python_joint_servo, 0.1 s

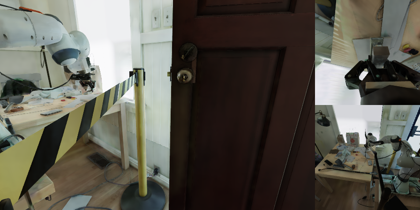R joints 2 82 63 -64 -82 127 40, 676 501 83, 29 20 -94, -47 88 4, 39. Camera -12 -705 325, 77 57 -28, 59 -81 -1
arm.servo_j([0.036, 1.434, 1.098, -1.109, -1.431, 2.218, 0.690])
arm.gripper.move(0.039)

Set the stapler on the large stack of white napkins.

arm.servo_j([0.109, 1.529, 1.110, -0.925, -1.408, 2.240, 0.533])
arm.gripper.move(0.001)
